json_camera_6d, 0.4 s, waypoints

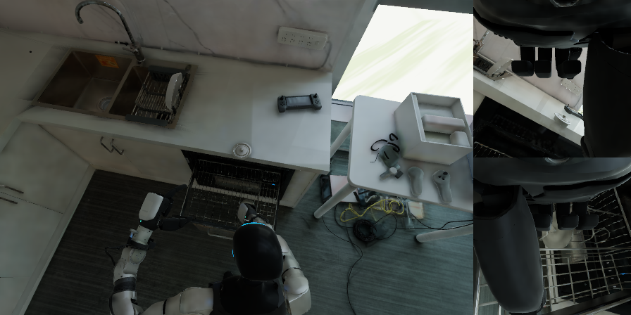R 104 313 1262, 53 13 84, 83 12 -54, 97, tips -7 -53 198, -6 -169 207, 2 -81 117, 27 -85 123, 49 -87 125. L -181 160 878, 84 -20 50, 15 98 15, 105, tips -30 -38 209, -28 -161 211, -24 -74 121, -47 -80 116, -69 -87 113. Camera 996, -1 -43 -90
{"right": {"position": [0.104, 0.313, 1.262], "rotation": [0.176, -0.983, 0.046, 0.831, 0.123, -0.542], "gripper": 0.097, "thumb": [-0.007, -0.053, 0.198], "index": [-0.006, -0.169, 0.207], "middle": [0.002, -0.081, 0.117], "ring": [0.027, -0.085, 0.123], "little": [0.049, -0.087, 0.125]}, "left": {"position": [-0.181, 0.160, 0.878], "rotation": [0.521, 0.053, -0.852, 0.148, 0.977, 0.151], "gripper": 0.105, "thumb": [-0.030, -0.038, 0.209], "index": [-0.028, -0.161, 0.211], "middle": [-0.024, -0.074, 0.121], "ring": [-0.047, -0.080, 0.116], "little": [-0.069, -0.087, 0.113]}}

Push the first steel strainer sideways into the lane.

{"right": {"position": [0.108, 0.297, 1.232], "rotation": [0.170, -0.984, 0.048, 0.832, 0.117, -0.543], "gripper": 0.104, "thumb": [-0.007, -0.053, 0.198], "index": [-0.006, -0.168, 0.207], "middle": [0.002, -0.081, 0.117], "ring": [0.027, -0.085, 0.123], "little": [0.049, -0.087, 0.125]}, "left": {"position": [-0.181, 0.160, 0.878], "rotation": [0.522, 0.053, -0.852, 0.147, 0.977, 0.151], "gripper": 0.105, "thumb": [-0.030, -0.038, 0.209], "index": [-0.028, -0.161, 0.211], "middle": [-0.024, -0.074, 0.121], "ring": [-0.047, -0.080, 0.116], "little": [-0.069, -0.087, 0.113]}}
